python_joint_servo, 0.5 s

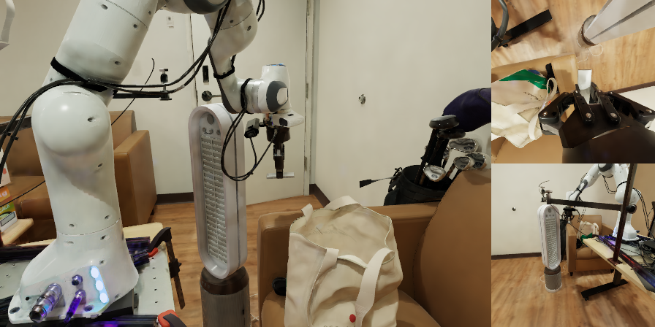R joints 13 31 20 -113 -18 145 67, 528 344 145, 5 4 -100, 40 92 6, 30. Camera 118 -634 507, 27 92 -29, 95 -30 -3
arm.servo_j([0.230, 0.535, 0.353, -1.965, -0.308, 2.525, 1.170])
arm.gripper.move(0.030)

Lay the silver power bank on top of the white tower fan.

arm.servo_j([0.172, 0.384, 0.525, -1.921, -0.233, 2.273, 0.745])
arm.gripper.move(0.000)
